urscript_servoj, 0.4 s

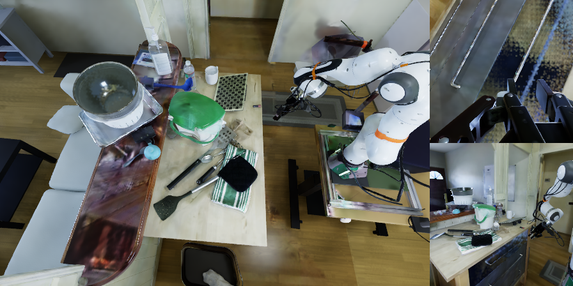R joints -8 7 -38 -144 69 127 -51, 403 -224 -28, 53 45 -72, 56 45 69, 30. Camera 706 513 1014, 5 -45 -89, -99 -11 0
servoj([-0.1470, 0.1266, -0.6618, -2.5170, 1.2037, 2.2137, -0.8877])
rq_move(169)

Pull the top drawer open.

servoj([-0.3623, 0.5491, -0.5691, -2.3035, 1.5700, 1.7997, -0.9571])
